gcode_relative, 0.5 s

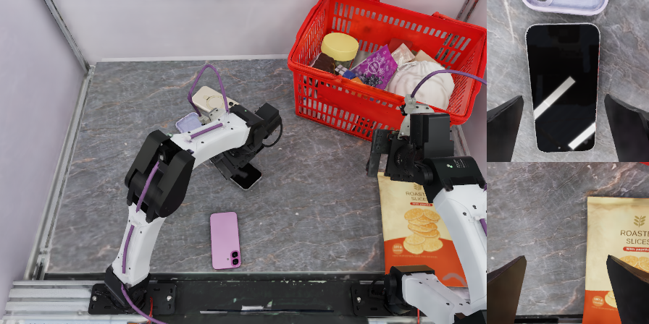R 259 -284 183, 64 3 -77, -7 -99 -9, 83. L 357 74 34, 34 37 -87, 72 -69 -1, 81. Camera -163 13 957, 49 3 -87, 1 -100 -3

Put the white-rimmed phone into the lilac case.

T2 G91 G1 X-0.1 Y0.0 Z-9.5 A0.0 B0.0 C0.0 S82.6
